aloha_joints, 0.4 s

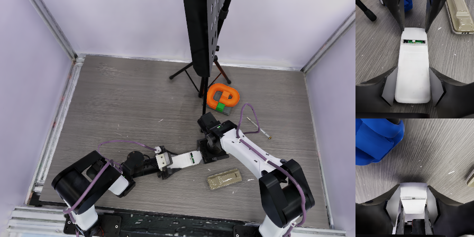R joints 32 111 74 -53 -1 104, 282 -82 23, 0 2 -100, -95 -32 0, 46. L joints -36 111 19 76 32 9, 247 17 25, 34 -91 -23, -94 -35 0, 55. Camera 61 6 892, 40 2 -92, 7 -100 1
[-0.626, 1.931, 0.333, 1.324, 0.567, 0.155, 0.63, 0.562, 1.931, 1.298, -0.929, -0.010, 1.807, 0.52]

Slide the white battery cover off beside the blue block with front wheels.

[-0.626, 1.931, 0.333, 1.325, 0.566, 0.154, 0.17, 0.531, 1.874, 1.321, -1.008, -0.003, 1.773, 0.00]
